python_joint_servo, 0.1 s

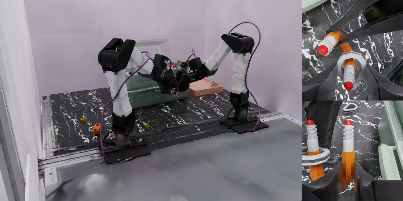R joints 17 93 39 24 -76 -35, 266 -56 119, -8 99 -14, 99 10 8, 17. L joints -56 79 43 8 -3 -38, 217 -38 136, 54 -69 -48, -47 -72 51, 42. Camera -919 553 583, 86 -35 -37, -38 -93 0
right.servo_j([0.300, 1.627, 0.673, 0.414, -1.318, -0.606])
right.gripper.move(0.017)
left.servo_j([-0.978, 1.383, 0.747, 0.137, -0.058, -0.657])
left.gripper.move(0.042)

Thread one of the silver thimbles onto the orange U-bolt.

right.gripper.move(0.000)
left.servo_j([-0.981, 1.382, 0.770, 0.134, -0.068, -0.660])
left.gripper.move(0.057)
